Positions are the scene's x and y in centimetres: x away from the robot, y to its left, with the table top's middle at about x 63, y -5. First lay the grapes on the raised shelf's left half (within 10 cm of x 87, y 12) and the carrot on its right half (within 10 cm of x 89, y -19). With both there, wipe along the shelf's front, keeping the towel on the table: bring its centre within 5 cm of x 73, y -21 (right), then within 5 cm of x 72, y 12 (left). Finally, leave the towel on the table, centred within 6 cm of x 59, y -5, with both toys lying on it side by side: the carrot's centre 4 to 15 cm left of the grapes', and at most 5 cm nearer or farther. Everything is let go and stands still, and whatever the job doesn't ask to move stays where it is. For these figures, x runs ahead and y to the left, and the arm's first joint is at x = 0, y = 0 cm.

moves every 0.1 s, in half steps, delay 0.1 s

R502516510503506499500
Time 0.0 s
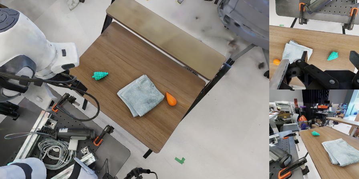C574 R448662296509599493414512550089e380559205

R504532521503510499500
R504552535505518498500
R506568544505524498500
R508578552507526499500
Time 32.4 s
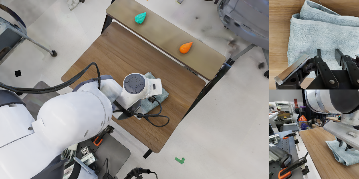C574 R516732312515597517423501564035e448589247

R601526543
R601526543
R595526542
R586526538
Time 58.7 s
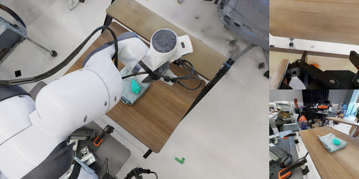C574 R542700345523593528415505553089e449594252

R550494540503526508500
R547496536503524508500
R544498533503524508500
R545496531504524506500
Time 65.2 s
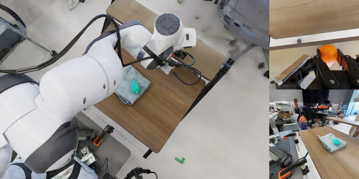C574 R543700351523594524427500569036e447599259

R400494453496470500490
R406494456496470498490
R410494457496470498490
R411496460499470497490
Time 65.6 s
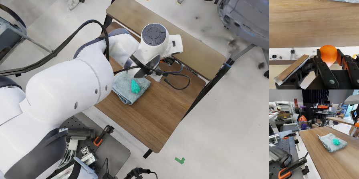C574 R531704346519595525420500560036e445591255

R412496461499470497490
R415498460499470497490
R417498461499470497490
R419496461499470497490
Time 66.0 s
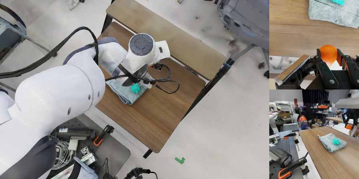C574 R518709341514596525413500549036e442586251

R420496462499470497490
R422496463499472497490
R423498466500472496490
R425502466500472496490
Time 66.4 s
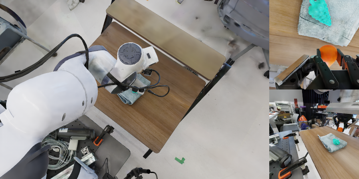C574 R505714335509596525407499537036e440583248

R427504467500472496490
R433510468500472496490
R441514469498472495490
R452518474498474495490
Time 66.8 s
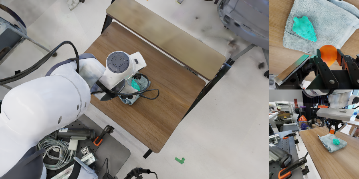C574 R492720330505597524403498526036e439581246

R464518482500476496490
R482506492502482496490
R494506499502486495490
R503508503504490495490
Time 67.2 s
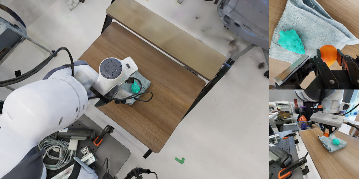C574 R484725326502597522401498517036e439581246

R506512507504490495490
R511512509504492495490
R515510511505494494490
R519508511503494493490
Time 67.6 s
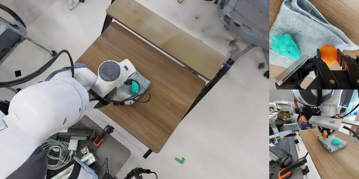C574 R482729325501597523401497514036e441582246

R522504510503496493490
R521504512502496495490
R522502514502496495490
R521500516502496495490
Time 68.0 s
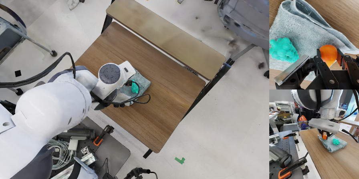C574 R482731325501597523401497514036e442584247

R521498516502496495490
R521498516502496495490
R521496516502494495490
R521496516501494494517
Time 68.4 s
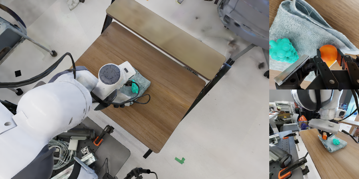C574 R482732325501597523401497514036e442584247

R521496516501494494517
R518496514502496495517
R512496512502498496510
R508496506
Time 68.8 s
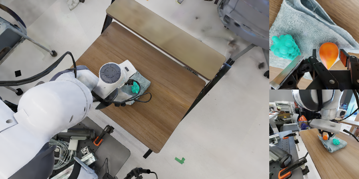C574 R484732326502597524401499512054e442585248

R505496502
R502496501
hold
hold
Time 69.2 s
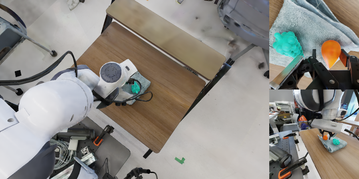C574 R485732327503597524401500512054e443585249

hold
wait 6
R498482490
R497464483
R495438472
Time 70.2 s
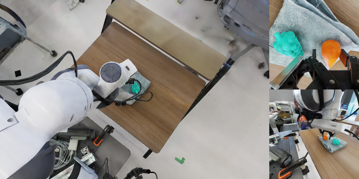C574 R485731327503597524401500512054e442584247

R491416461
R485392445499500502536
R482376433497500503536
R480402441494498504532
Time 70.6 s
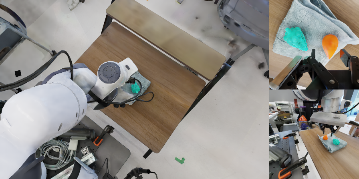C574 R486719324504596527401501513067e437578242

R480438452494498504522
R480472467494498504512
R479492478496498505500
R482500486498500505500
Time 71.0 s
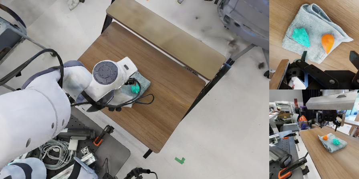C574 R485711320505597525401502513089e431571236

R488498488
R493494490
R497494492
R500494496
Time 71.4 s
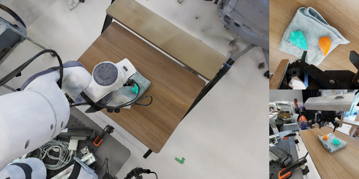C574 R484711318503597525401500513089e431571236

R498496499
hold
hold
hold
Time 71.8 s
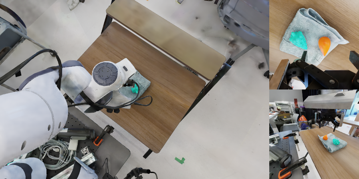C574 R483711318503597524401500512089e430571235

hold
hold
hold
hold
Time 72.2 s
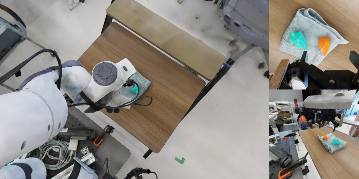C574 R483711318503597524401500512089e430571235

hold
hold
hold
hold
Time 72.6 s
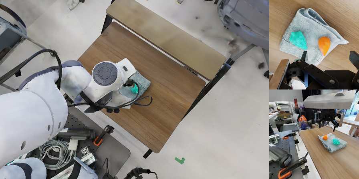C574 R483711318503597524401500512089e430571235

hold
hold
hold
hold
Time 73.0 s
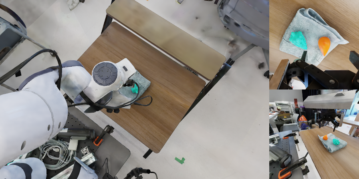C574 R483711318503597524401500512089e430571235

done
